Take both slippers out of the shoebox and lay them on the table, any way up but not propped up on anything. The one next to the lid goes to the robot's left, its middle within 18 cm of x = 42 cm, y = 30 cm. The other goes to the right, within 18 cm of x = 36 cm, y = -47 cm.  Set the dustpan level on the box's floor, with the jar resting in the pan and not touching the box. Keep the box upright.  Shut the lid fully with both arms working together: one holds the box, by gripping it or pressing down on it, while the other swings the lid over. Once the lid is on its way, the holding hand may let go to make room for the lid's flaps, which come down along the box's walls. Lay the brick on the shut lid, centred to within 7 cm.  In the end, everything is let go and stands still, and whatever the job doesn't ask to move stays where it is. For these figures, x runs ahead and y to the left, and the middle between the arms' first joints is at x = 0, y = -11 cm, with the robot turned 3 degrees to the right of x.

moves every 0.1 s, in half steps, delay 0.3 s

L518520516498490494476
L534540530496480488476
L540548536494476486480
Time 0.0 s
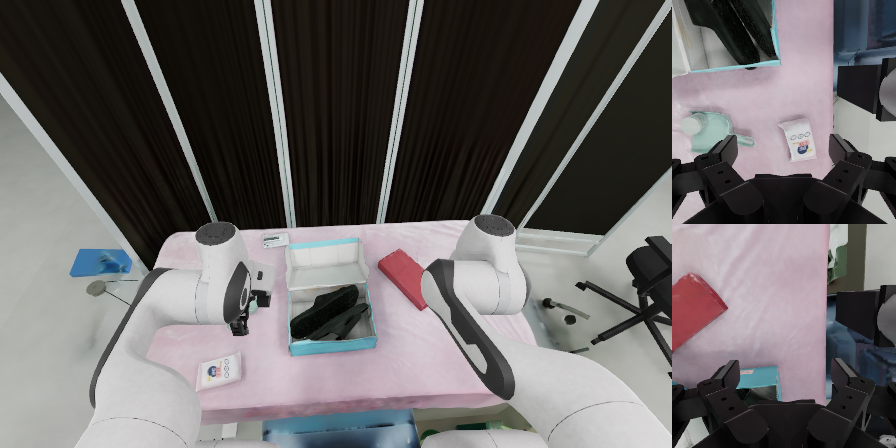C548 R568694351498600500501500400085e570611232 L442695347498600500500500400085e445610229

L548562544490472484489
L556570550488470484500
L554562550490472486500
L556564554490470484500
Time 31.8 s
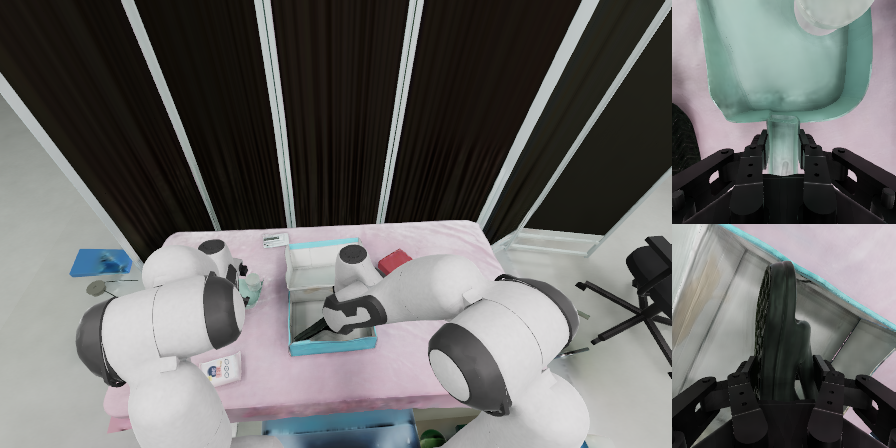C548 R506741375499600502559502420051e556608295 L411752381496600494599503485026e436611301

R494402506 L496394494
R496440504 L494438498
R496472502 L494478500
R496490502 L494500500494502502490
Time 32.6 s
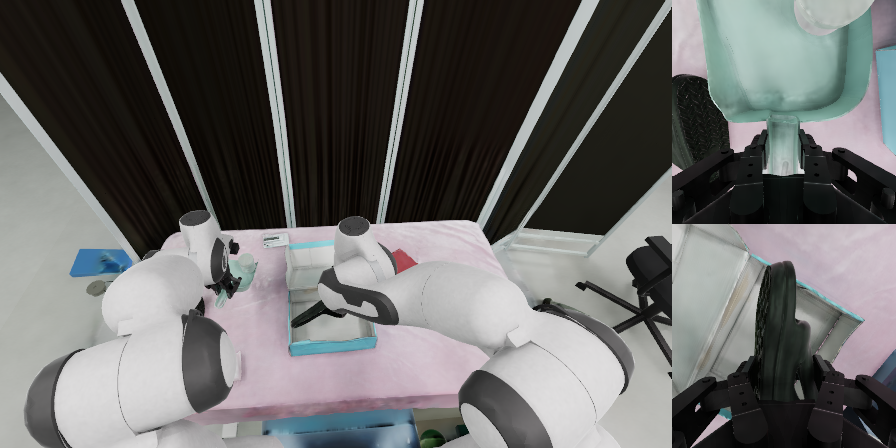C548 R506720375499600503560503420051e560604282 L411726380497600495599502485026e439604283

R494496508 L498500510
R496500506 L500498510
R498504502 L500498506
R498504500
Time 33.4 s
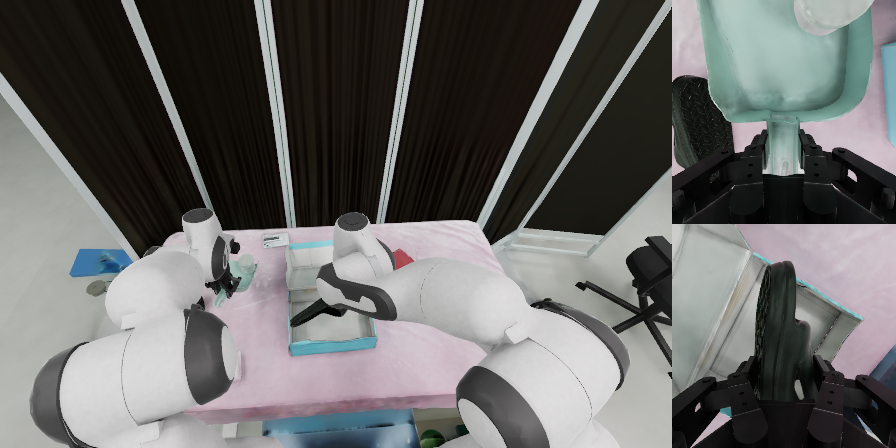C548 R505719376499600501560501420051e560604283 L410727381495600493599504484026e439605285

hold
hold
R530498492502506500490 L524500496502512500490
R560498486502512500490 L546500496502524498490
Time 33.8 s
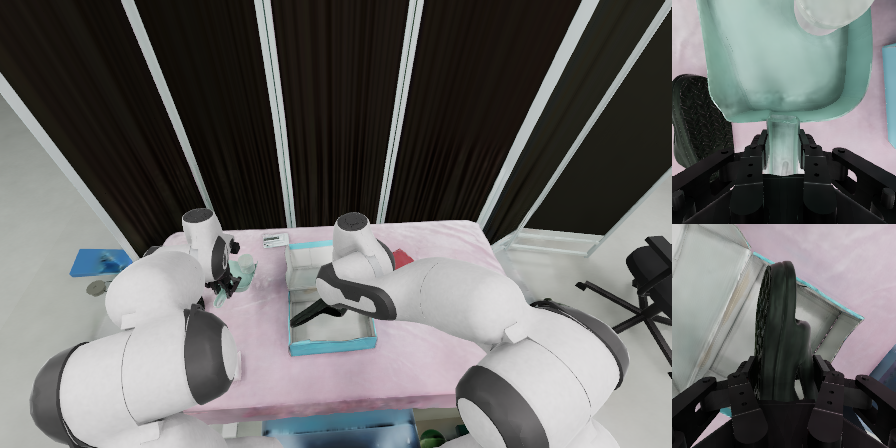C548 R505719376499600501560501420051e560604283 L410727381495600493599504484026e439605285

R574498482502516500490 L556500494502530498490
R594498474502518500490 L568498492502538498490
R602496468502520500490 L570496488502542498490
R594496468502518500490 L562494486504540498490
R594496466502518500490 L564494484504542498490
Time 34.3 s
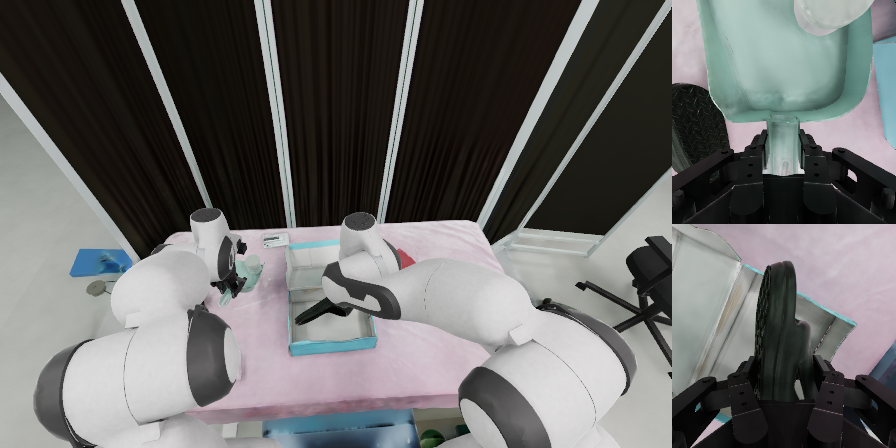C548 R513720376499600500555501416050e561603281 L417728381494600492597504475026e440605285

R596496464502518500490 L564492484504544498490
R588496464502518500490 L558494486506540498490
R592496462504518500490 L562494486506542498490
R596496462504518500490 L564494486506544498490
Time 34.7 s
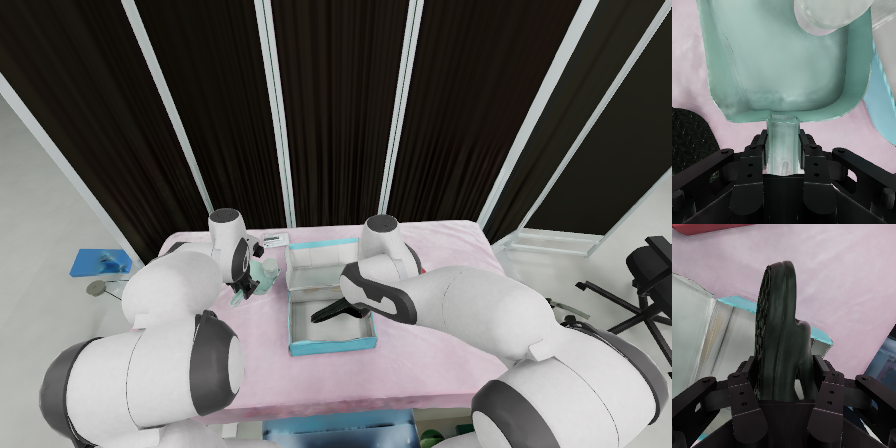C548 R526720374500600500547500411050e564602275 L427728381493599492590503457026e442604284

R588498464502516502490 L560496488506540498490
R592498464502518502490 L562496490508542498490
R594498464502518500490 L564496490508544498490
R586498464502516500490 L558496492508542498490
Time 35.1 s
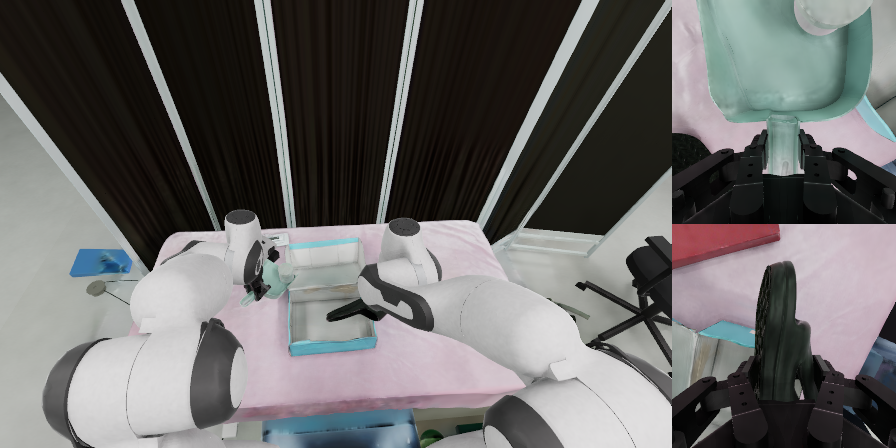C548 R539719371500600500538500407050e566602269 L436727380492599493581502442026e443604282

R590498462502516500490 L560496490506542496490
R594498462502518498490 L562496490506544496490
R588500464502516498490 L556496492506540496490
R592500462502516498490 L562496492508542496490
